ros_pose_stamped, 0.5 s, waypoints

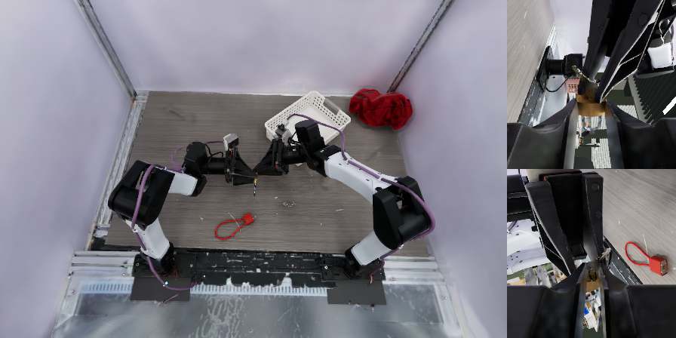R 269 7 177, 9 90 -43, 3 -43 -90, 14. L 246 21 174, 0 -100 -1, 3 -1 100, 30. Camera -138 22 933, 48 0 -88, 1 -100 1
right_pose: {position: {x: 0.2691, y: 0.0067, z: 0.1770}, orientation: {x: -0.844, y: 0.010, z: -0.046, w: 0.534}}
right_gripper: {position: 0.0144}
left_pose: {position: {x: 0.2462, y: 0.0206, z: 0.1736}, orientation: {x: 0.709, y: 0.008, z: -0.010, w: 0.705}}
left_gripper: {position: 0.0295}

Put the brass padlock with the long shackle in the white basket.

right_pose: {position: {x: 0.2668, y: 0.0054, z: 0.1779}, orientation: {x: -0.942, y: 0.012, z: -0.030, w: 0.334}}
right_gripper: {position: 0.0000}
left_pose: {position: {x: 0.2442, y: 0.0196, z: 0.1737}, orientation: {x: 0.710, y: 0.010, z: -0.006, w: 0.704}}
left_gripper: {position: 0.0000}
